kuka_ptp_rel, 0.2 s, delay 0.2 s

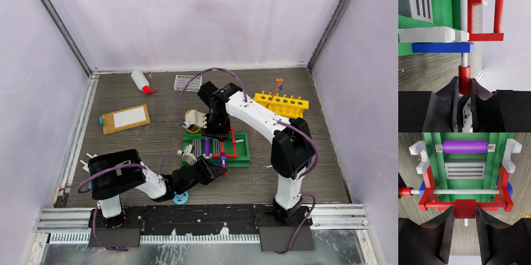R joints 38 106 93 -70 -8 -51, 279 -89 136, 0 18 -98, 100 0 0, 30. L joints -70 105 26 62 -18 -81, 161 -90 78, 60 -75 -28, -2 -37 93, 16. Camera -171 -29 950, 50 2 -87, -1 -100 -3

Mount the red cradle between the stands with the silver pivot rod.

R: PTP_REL {A1 -0.06, A2 0.00, A3 0.01, A4 0.00, A5 -0.02, A6 -0.08}
R: GRIP(28.4)
L: PTP_REL {A1 0.00, A2 -0.23, A3 0.00, A4 -0.35, A5 0.10, A6 0.29}
L: GRIP(13.8)
